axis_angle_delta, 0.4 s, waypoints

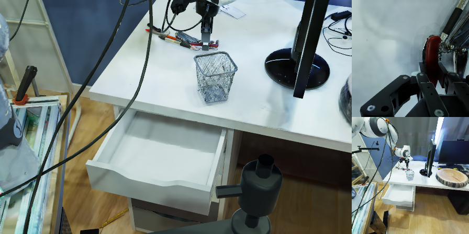R 501 513 35, 0 0 -100, 24 97 0, 23. Camera 280 -536 708, 9 73 -68, 99 -12 0

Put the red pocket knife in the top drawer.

position: -11.6 -11.5 4.9; rotation: 0.07 -0.19 0.98 13.2; gripper: 0.0
